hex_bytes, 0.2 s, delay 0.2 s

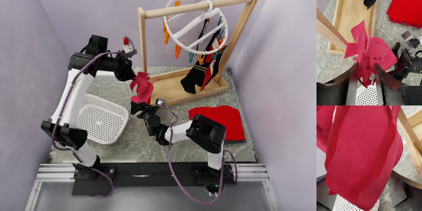R -84 781 488, -32 -2 95, 70 67 26, 75. L -98 588 526, 78 51 36, 42 -1 -91, 28. Camera 957, 2 85 52, 100 -2 0

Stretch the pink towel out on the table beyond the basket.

7FD7FE7FD80080080023C800800800800800800FFF
